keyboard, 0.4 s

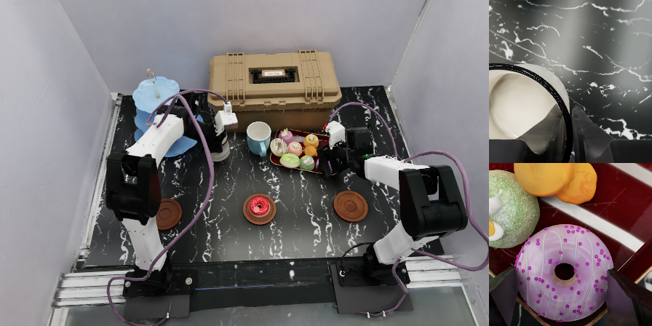R 263 896 537, -37 72 59, 85 1 52, 61. L -98 812 550, 68 72 16, 24 -1 -97, 7. Camera 934, -2 86 52, 100 2 0

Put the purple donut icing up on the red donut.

R> a2 r35 w3 x15 L> a24 r1 s44 q6 x7
